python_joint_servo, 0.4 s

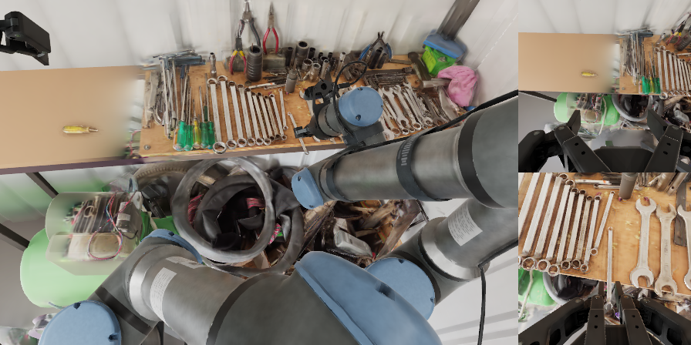R joints -68 -94 -146 0 82 10, 470 -242 75, 50 5 -86, 15 -99 3, 17. L joints -44 -53 -111 -85 70 40, 372 311 428, 49 0 -87, 2 -100 1, 88. Camera -60 34 757, 51 -15 -85, -16 -98 7
right.servo_j([-1.188, -1.648, -2.554, -0.001, 1.431, 0.173])
right.gripper.move(0.017)
left.servo_j([-0.772, -0.922, -1.935, -1.481, 1.215, 0.694])
left.gripper.move(0.088)

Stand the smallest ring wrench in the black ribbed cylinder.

right.servo_j([-1.209, -1.706, -2.563, 0.066, 1.456, 0.192])
right.gripper.move(0.016)
